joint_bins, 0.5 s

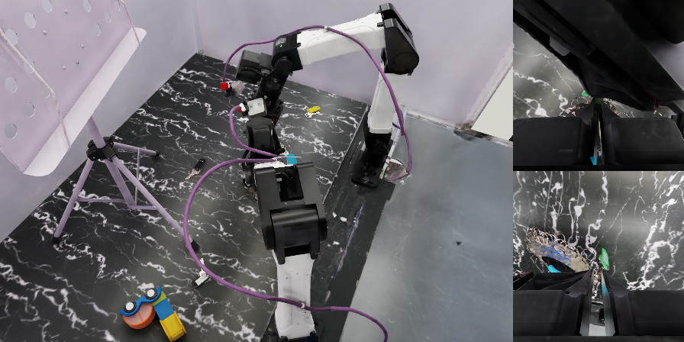R joints 22 93 74 -54 0 16, 296 -175 117, 26 10 -96, 11 -99 -7, 12. L joints -54 113 65 27 15 -16, 275 -162 104, 33 -88 -35, -82 -45 35, 2. Camera -4 472 844, 28 -55 -79, -89 -45 0

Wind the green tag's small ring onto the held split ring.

123 101 104 148 119 117 34 129 129 129 128 129 128 0
